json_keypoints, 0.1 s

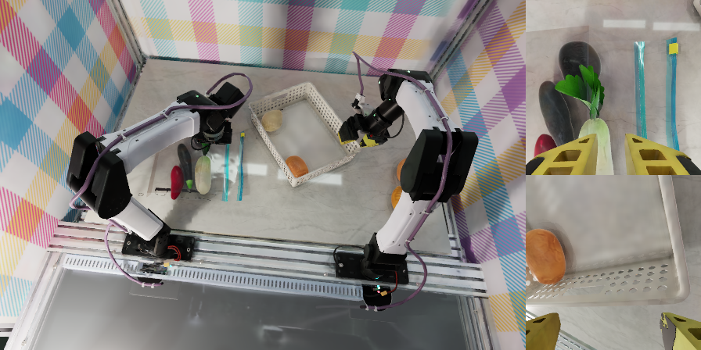R 337 -233 133, -7 37 -93, 23 -90 -37, 69. L 305 182 147, 42 17 -89, 9 -98 -15, 18. Camera -185 3 860, 47 3 -88, 10 -100 2
{"right": {"points": [345.1, -276.6, 244.1, 326.9, -192.5, 149.3, 347.1, -272.8, 116.2]}, "left": {"points": [254.4, 161.1, 253.8, 307.1, 163.1, 144.3, 303.5, 200.6, 149.8]}}

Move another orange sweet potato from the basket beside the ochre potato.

{"right": {"points": [347.8, -217.5, 229.3, 308.8, -121.2, 154.6, 339.0, -188.6, 104.9]}, "left": {"points": [254.6, 161.1, 253.6, 307.2, 163.0, 144.1, 303.6, 200.7, 149.7]}}
